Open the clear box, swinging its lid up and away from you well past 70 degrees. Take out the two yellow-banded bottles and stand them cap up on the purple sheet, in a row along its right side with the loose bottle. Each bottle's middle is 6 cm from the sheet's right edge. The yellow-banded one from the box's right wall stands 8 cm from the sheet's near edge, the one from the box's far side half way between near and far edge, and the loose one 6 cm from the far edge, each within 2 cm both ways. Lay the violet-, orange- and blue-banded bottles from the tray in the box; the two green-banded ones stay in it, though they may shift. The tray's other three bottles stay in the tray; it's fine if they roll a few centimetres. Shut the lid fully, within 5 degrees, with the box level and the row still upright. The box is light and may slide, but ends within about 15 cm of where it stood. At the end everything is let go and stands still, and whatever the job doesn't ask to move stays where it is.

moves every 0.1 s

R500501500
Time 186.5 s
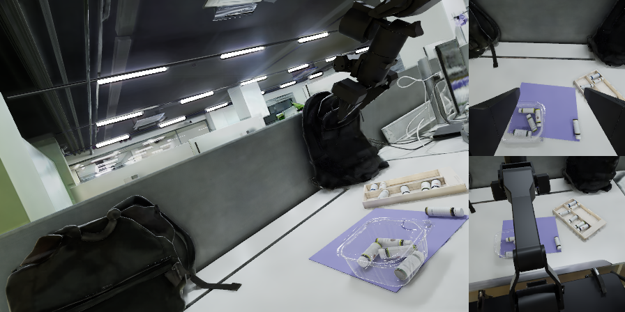C503 R576512412464567565586497551086

R499504500499502502500
R498508499497504504500
R497513498495506506500
R498516497495507508500
R497520497494509509500
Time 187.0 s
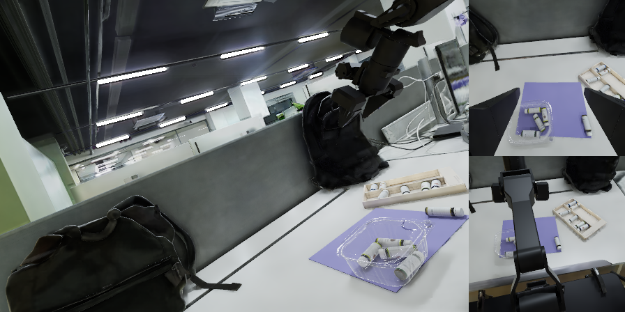C503 R575519411464568564590507543086

R497523496492511511500
R497526494491512512500
R497529493491513513500
R497531492490514514500
R498533491490515515500
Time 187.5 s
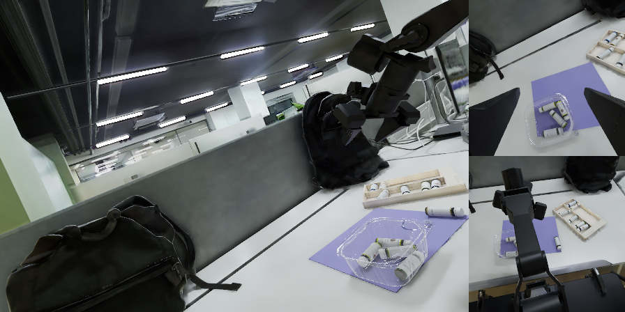C503 R574534406464570561593532519086

R499534489489516515500
R500536488489516515500
R501536487489516516500
R502536486489517516500
R503535485489517515500
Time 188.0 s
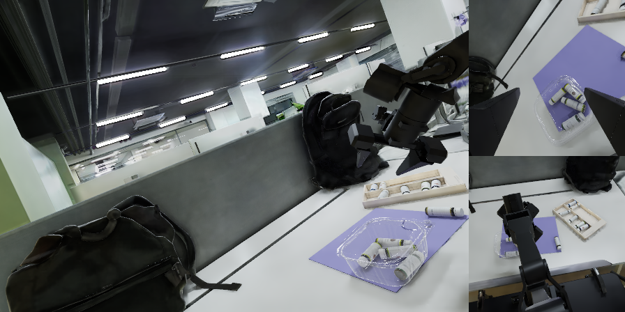C503 R574552398462571559582556484086

R505534484490516515500
R506533484490516514500
R506531484490515514500
R507529485491515513500
R508528486491514512500
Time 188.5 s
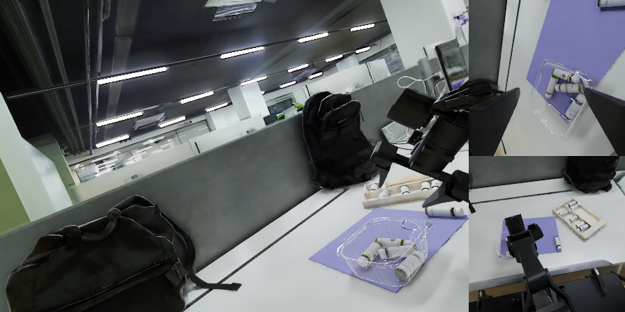C503 R576568389462572558559567455086

R507525486492512510500
R507520488493511509500
R506517489495509508500
R506514491496508506500
R504510494497506505500
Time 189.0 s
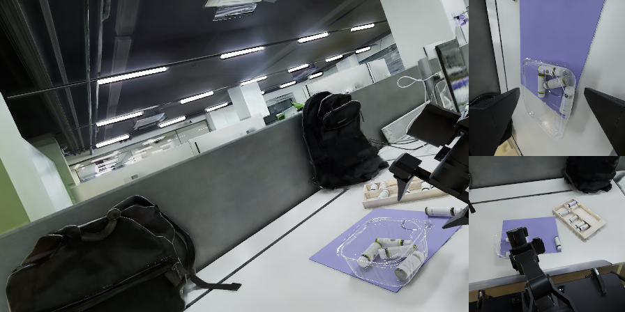C503 R578577383462572557540569440086

R502506497498503503500
R501502499
hold
hold
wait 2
R498500502
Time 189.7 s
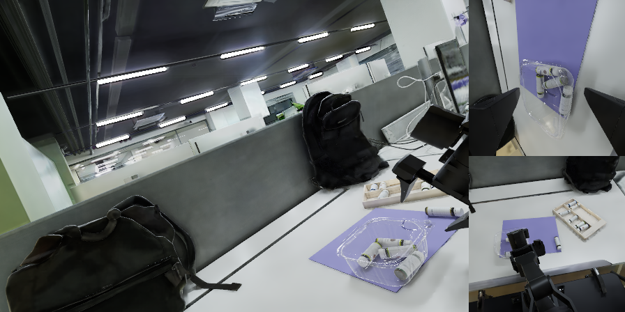C503 R579578383461572557538569438086

R497501505
R495499509
R494498512
R493495512
R493493512
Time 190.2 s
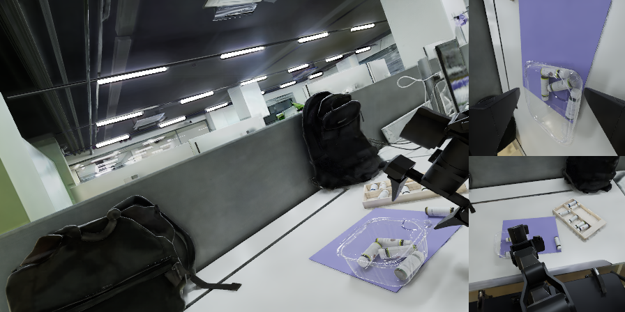C503 R576577388461572557538569438086

R494492511
R494491510
R495489508
R496488506
R497487505
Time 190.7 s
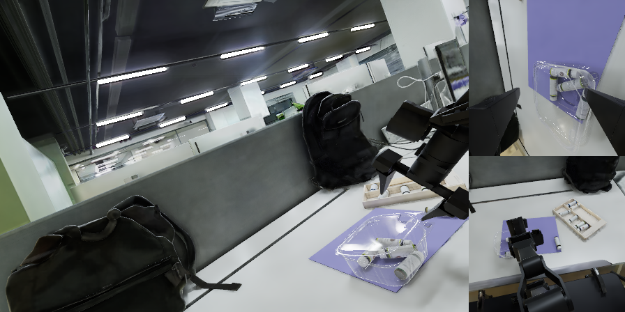C503 R574572391461573557538569438086

R498486504
R498485504
R498485505
R497486505
R497486506
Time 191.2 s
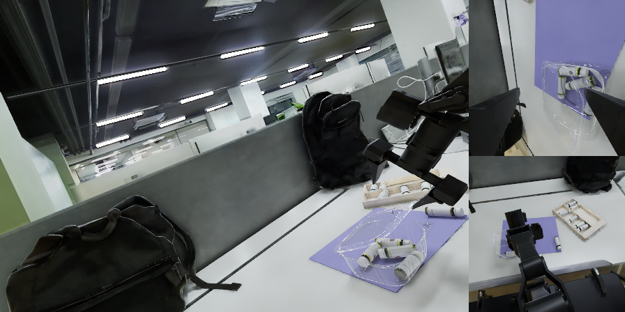C503 R572565394461573557538569438086

R496486506499501500500
R496487507
R496488506498500499500
R496488506
R495487507
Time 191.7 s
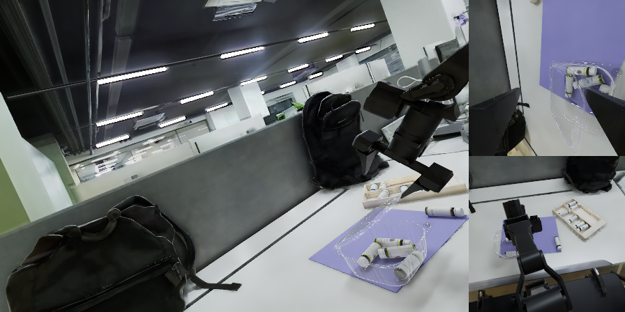C503 R570559397463574556538567437086

R496488508499500499500
R495489509498500499491
R495489508497500498491
R494490508496500498490
R494490510496500498495
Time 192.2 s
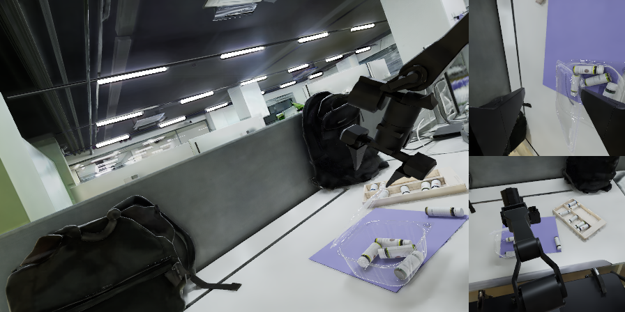C503 R568554401465578552540563434070

R494492511495500497489
R494493510495500497495
R493493510496500497500
R493493511496500498500
R493494512496500498491
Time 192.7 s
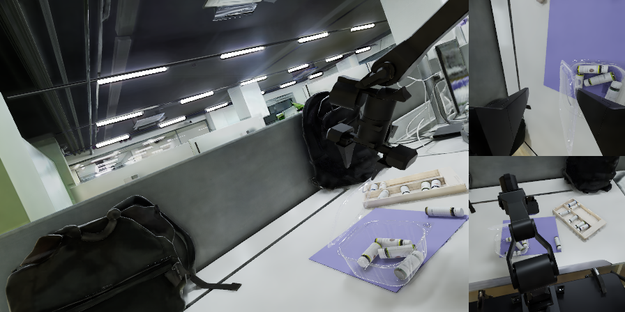C503 R565550406468583546543556429058

R493495511496500498491
R493496511497500498493
R493496512497500498494
R493496512497500498500
R493496512497500498500
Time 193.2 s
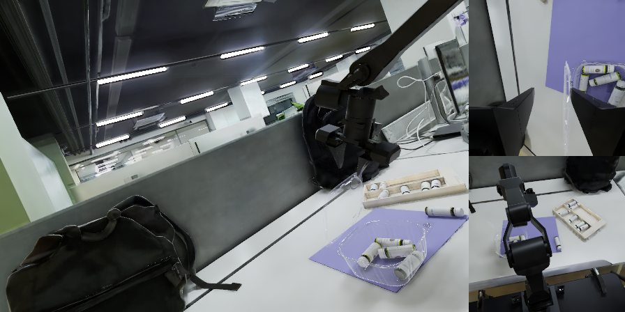C503 R562549412472587541545550426047

R493497513498500499493
R492498512498500499493
R492499512498500498500
R493499512498500498500
R493499513
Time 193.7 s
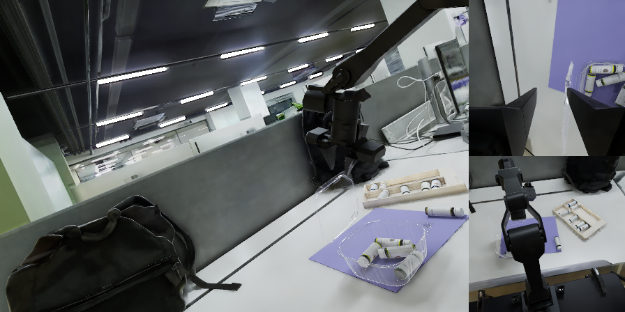C503 R558548418474589538546546424040

R492500513498500499500
R492501513
R493500512
R493501512
R492501512
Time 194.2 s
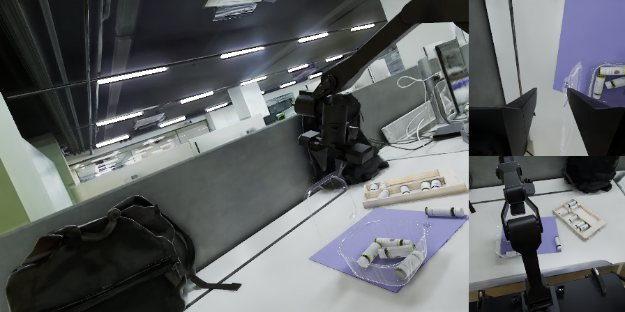C503 R554549424474590537546544423040

R492502512
R493502513
R493502513
R492503512
R495501507
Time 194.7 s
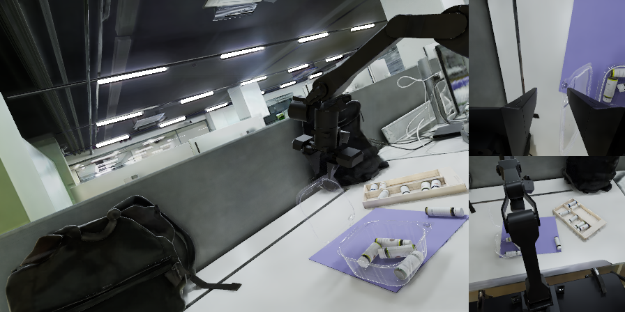C503 R551550430475590536546544423040

R496502506501500501500
R495503508
R496504508
R496503507501500501500
R496503507
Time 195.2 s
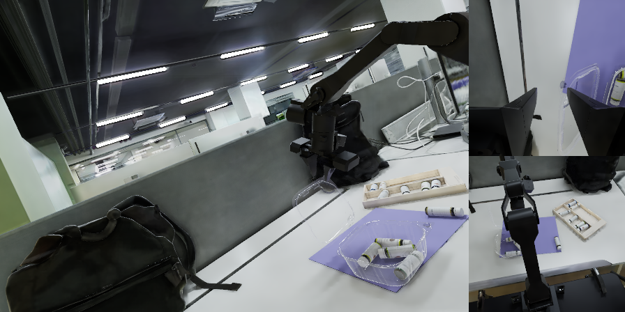C503 R549552433473589538546546424040

R496503507502500501500
R497503505
R498502504
R498503505
R497502505501500501500
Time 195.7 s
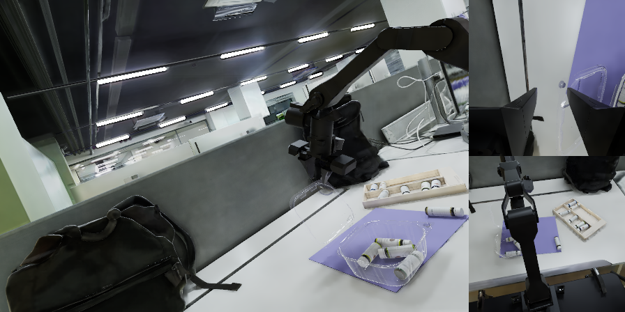C503 R547553435472588539545548425040

R498502505
R498503504
R499502503
R499500503
R498501504501500500500
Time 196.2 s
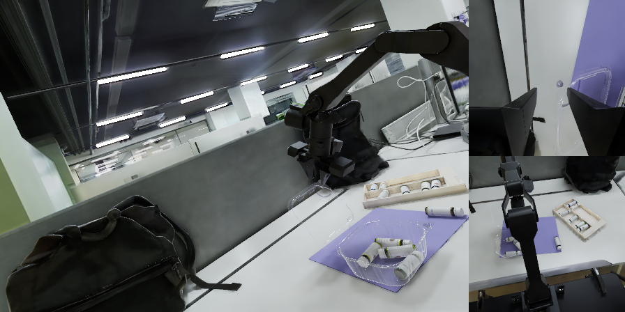C503 R546554437472587540545549425040

R497501504
R499501503
R500498500
R501496498
R502495497
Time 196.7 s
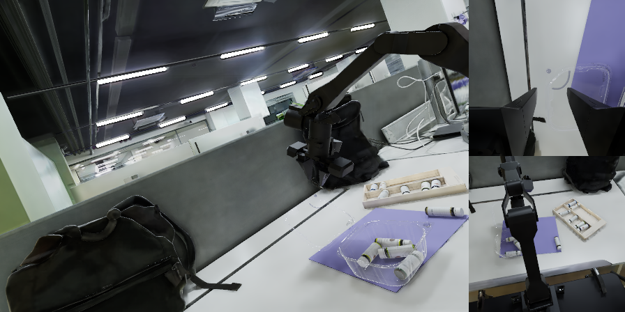C503 R546554437472587540545549425040

R502494498
R502497499
hold
hold
hold
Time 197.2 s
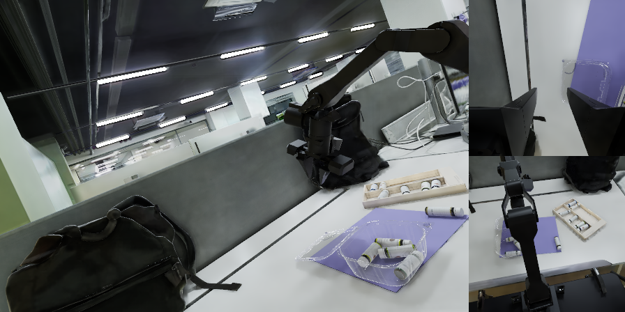C503 R546553437472587540545549425040

hold
R504502501500502501500
R513506502498506503500
R528513504495513506500
R542521504492521508500
R552527502490526510500
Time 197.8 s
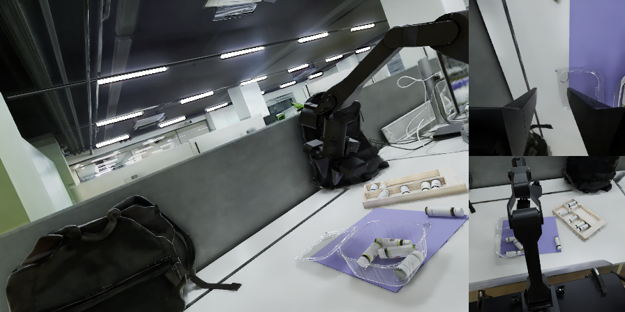C503 R558559438473588540524546414040

R560530497488530512500
R566534491488534514500
R568535483488536515500
R566535476488537515500
R561534470488537515500
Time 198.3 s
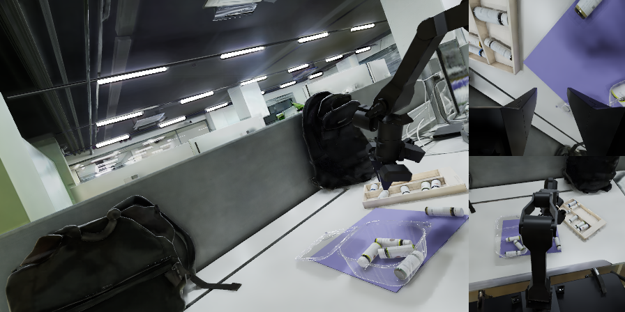C503 R589574430476590537460526412040

R555533466489536515500
R547530463490534515500
R538525464491530513500
R529520468493524511500
R520515475495518508500
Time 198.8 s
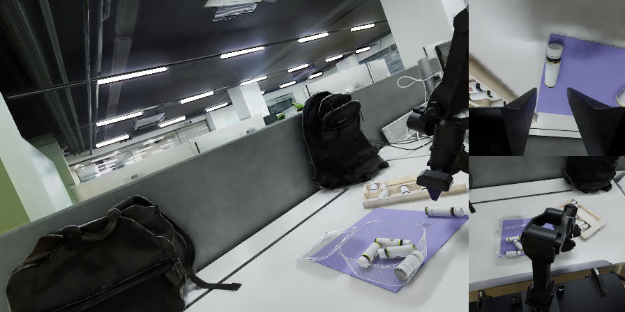C503 R608586414476590536418501443040

R510509484497511505500
R503503494499505502500
hold
hold
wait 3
R500503500
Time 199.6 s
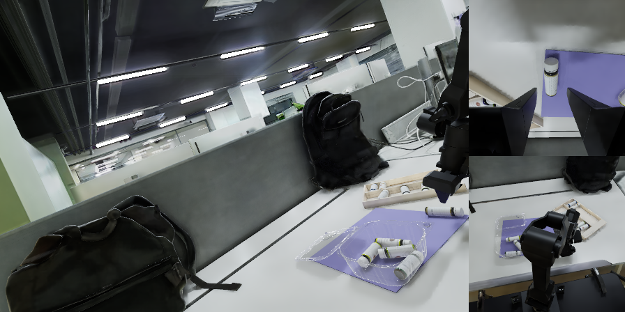C503 R609587412476590537414498449040

R499506501500499500500
R499511502500498499500
R498513501499497499500
R498513502
R499512502500498500500
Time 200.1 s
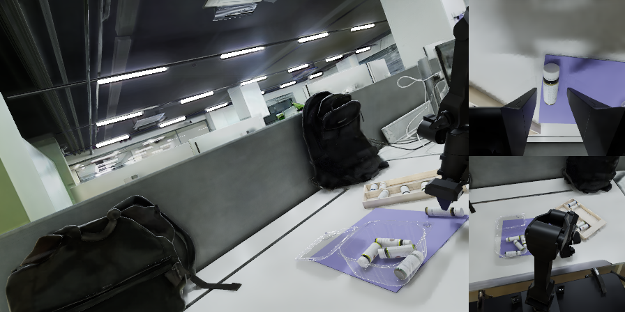C503 R609592412475590535416498446040

R499509503
R499508503
R498507503
R498507503
R498506503
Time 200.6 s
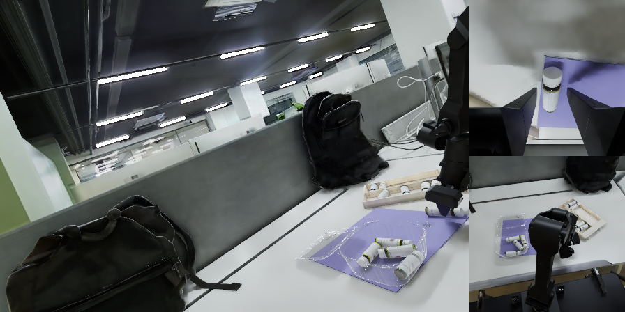C503 R608596413475590535416498445040

R499505502
R500502502500500500475
R500501501500500500475
R500500501500500500488
R500500501500500500495
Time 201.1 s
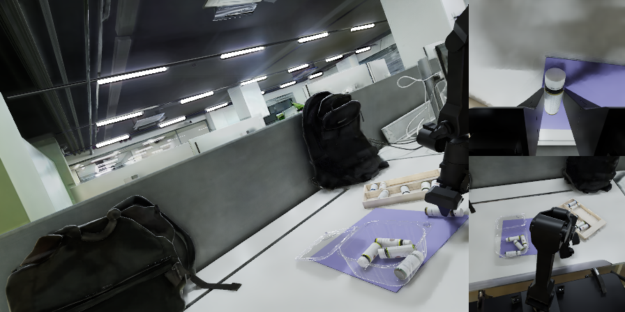C503 R608597414475590535416498445020

R500500501500501500495
R500500500500500500495
R500496500500500500505
R500493500
R500489501
R500486501501499499500
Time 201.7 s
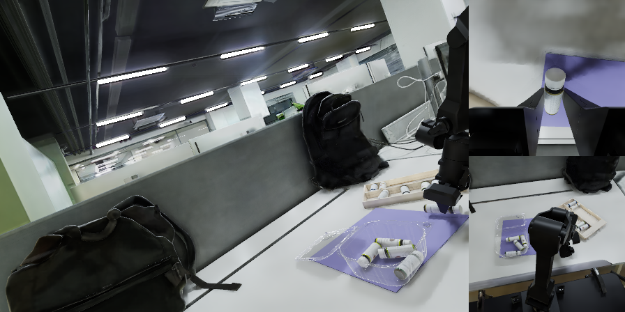C503 R608594414475590535416498445020

R500485500504493497500
R500485500507489495500
R500486500508486493500
R500486500508486493500
R500488500507488494500
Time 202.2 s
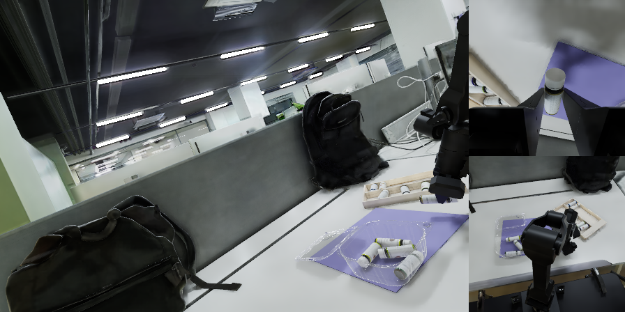C503 R608587414476588541430513430020

R500490499506490495500
R499494500503495497500
R500498500
hold
hold
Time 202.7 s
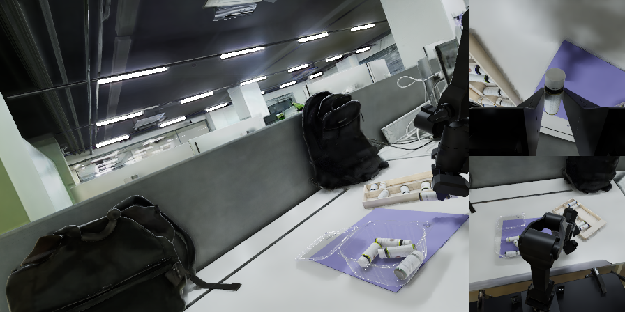C503 R609586413476587542435518426020

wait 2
R499499501501499500500
R499500502502497499500
R498501503503495498500
R497501505504492496500
R497502507505490495500
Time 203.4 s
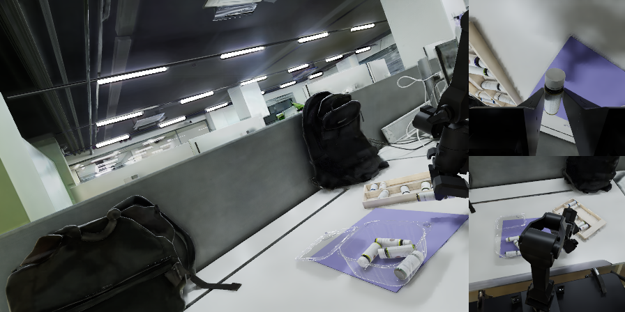C503 R608586415476586544442523422020

R497502509506488494500
R496502510507486492500
R494500512509484491500
R494501513510482490500
R494502514511481488500
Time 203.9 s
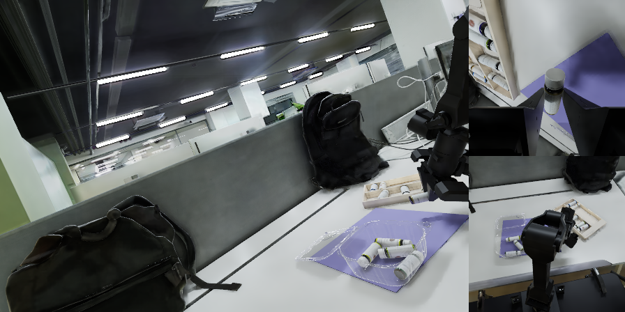C503 R606587420475583550469542415020

R493502514511480487500
R491501514512479486500
R492501514513479485500
R490501515514478484500
R490501515514478483500
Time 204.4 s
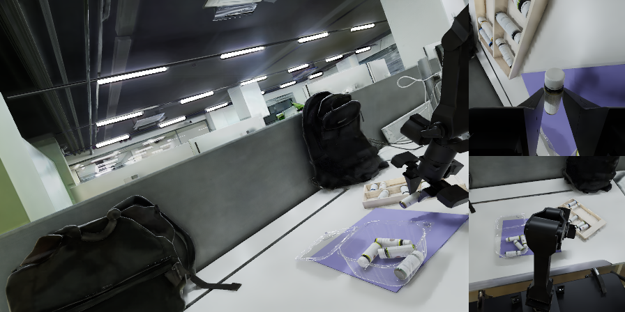C503 R603589428474577558513562423020

R490501514514478483500
R489500514514478482500
R488499514515478481500
R488499513516478481500
R488499512516479480500
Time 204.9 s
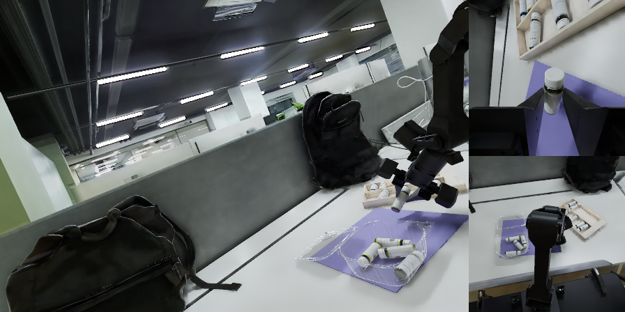C503 R599589436473569567559567454020

R488499511515480480500
R488498510515481480500
R488498509515482481500
R488498509515483481500
R489498507515484481500
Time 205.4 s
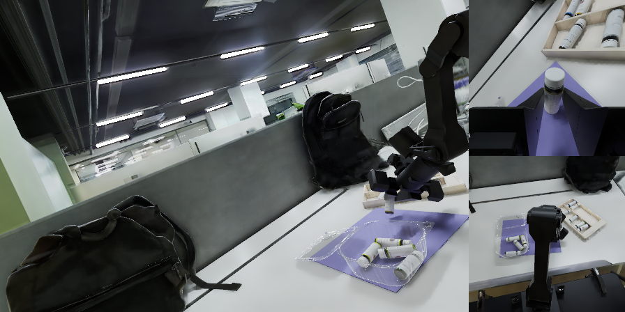C503 R594587442471560574587549494020

R490497507515485481500
R490498506514487482500
R490498505513488483500
R490497504512489485500
R492497504511490486500
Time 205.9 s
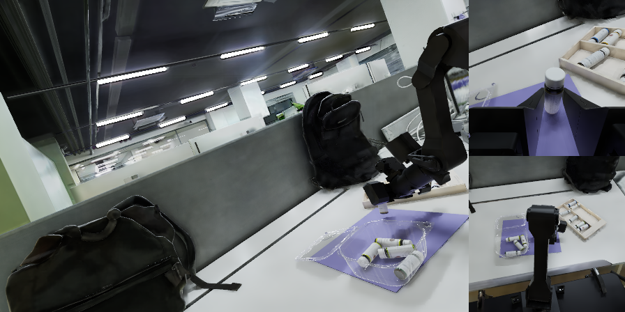C503 R590585446470551580595520523020

R493497503510492487500
R494498503509493489500
R494498502508494491500
R496499501506496493500
R497499501504497495500
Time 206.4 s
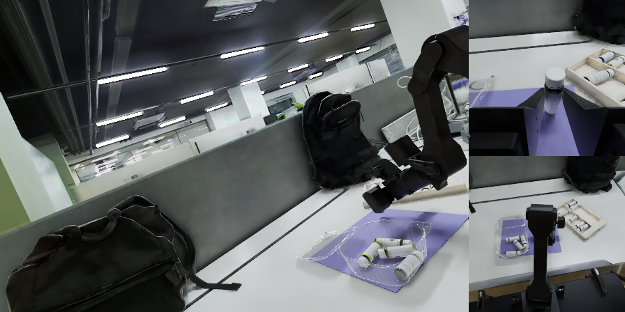C503 R587583448468545583594501535020

R498500500502498496500
hold
hold
hold
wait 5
R501504500501500501500
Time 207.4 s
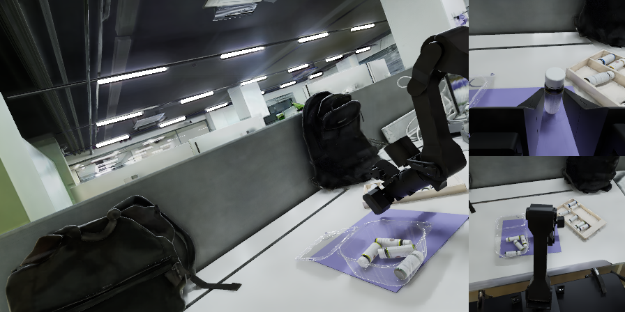C503 R586584448468545583593498537020

R500507501
R500509500
R500510501501500500500
R500507501
R499504501
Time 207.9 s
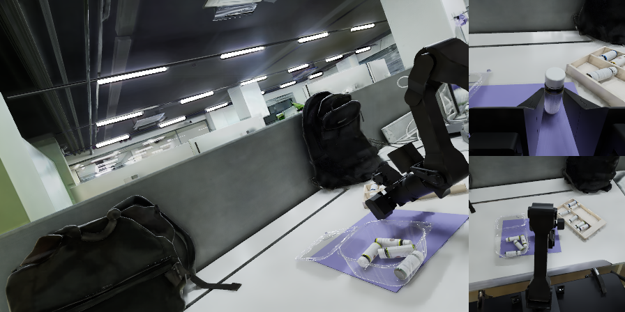C503 R587587448468544584593498536020

R500501500500500500518
R500501500500500500518
R500500500500500500511
hold
hold
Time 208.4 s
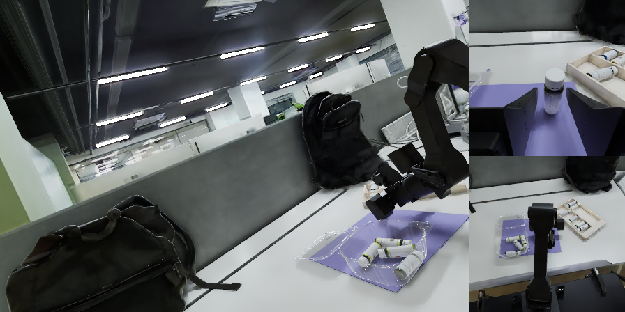C503 R587588448468544584593498536038

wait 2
R501498498
R502495495
R503493492
R504492490
R504491489
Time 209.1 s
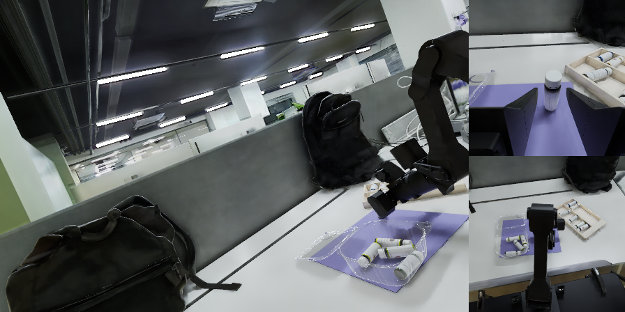C503 R588584445468543584593498536038

R503491489
R502491490499500497491
R500491491497499493491
R496491491495497489500
R494491491493495486500
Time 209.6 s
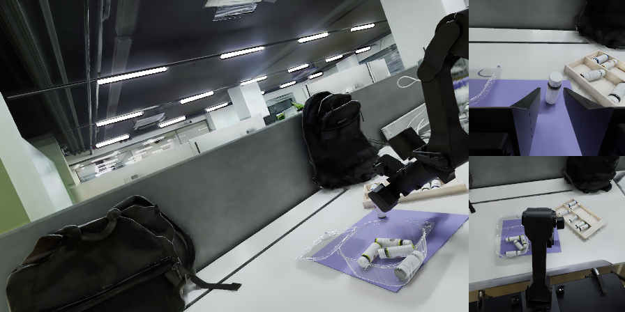C503 R588579440471551581592491539030

R493490491493494485500
R494490492493494484500
R495490492493494484500
R494490491493493484500
R494490491493492484500
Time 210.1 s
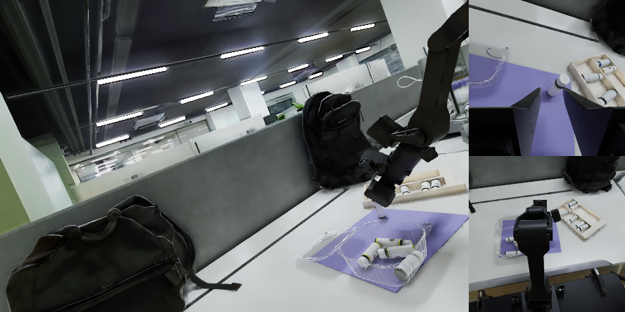C503 R585574436478567571581473552029

R494490492493491484500
R494490492493491484500
R494490492493491484500
R494489492493490484500
R495490491493489484500
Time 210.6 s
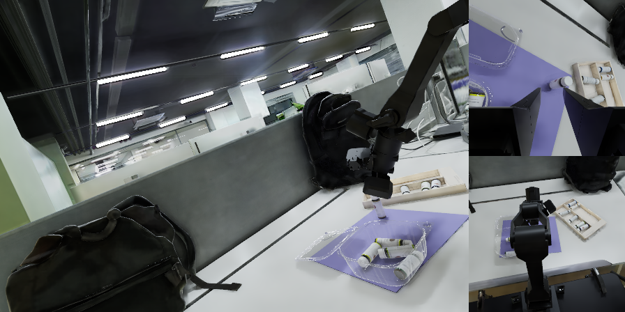C503 R582569433487580558562460568029

R496492492494491487500
R496493494495493489500
R498496497497496494500
R500499499499498498500
hold
